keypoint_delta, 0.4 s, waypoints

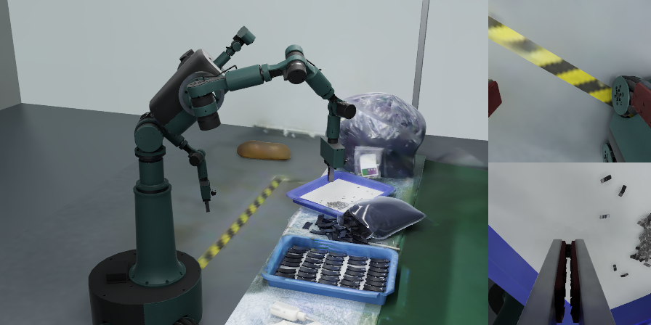R 324 790 1993, 0 100 0, 19 0 -98, 2. L -188 1198 2647, 10 99 2, 14 1 -99, 86. Base. Camera 864, 0 34 94, 100 0 0

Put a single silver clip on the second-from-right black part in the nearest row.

R499496498502501495500501504 L500500500500500500499500500 B500500500
